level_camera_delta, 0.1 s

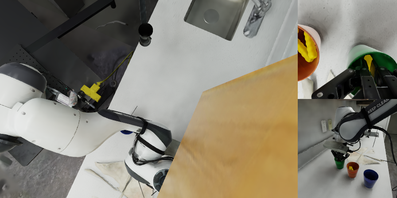R 80 910 -201, 10 99 -4, 91 -11 -41, 11. Camera 966, 0 100 7, 100 0 0

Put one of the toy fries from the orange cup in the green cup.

R499498500500500500490
